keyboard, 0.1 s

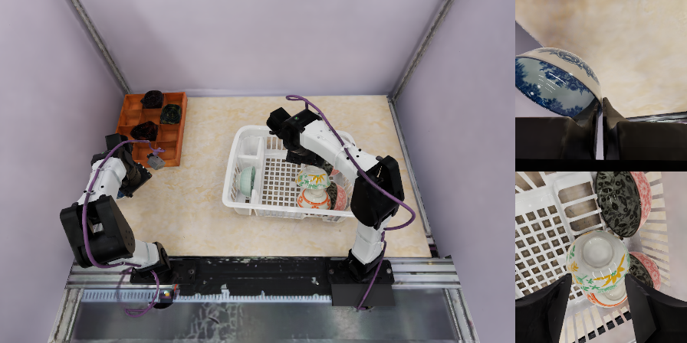R 148 788 471, 41 83 37, 89 -28 -37, 66. L -454 852 397, -20 96 18, 73 27 -62, 4. Camera 947, -2 87 48, 100 3 0

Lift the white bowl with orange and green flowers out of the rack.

L> x4
